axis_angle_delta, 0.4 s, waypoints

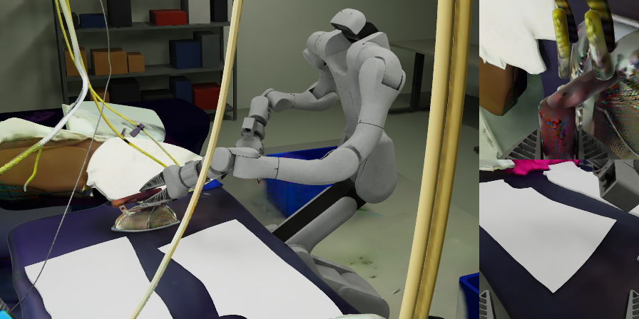R 357 -48 110, 50 71 -50, 82 -58 0, 119. L 682 -42 97, 61 -61 -50, -9 58 -81, 31. Camera 977 1618 826, -33 -88 -34, -94 35 0

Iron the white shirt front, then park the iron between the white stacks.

right position: 0.0 0.0 0.0; rotation: 0.33 0.27 -0.90 0.1; gripper: 12.0
left position: -0.3 -0.4 0.0; rotation: -0.08 0.50 -0.86 0.7; gripper: 0.0
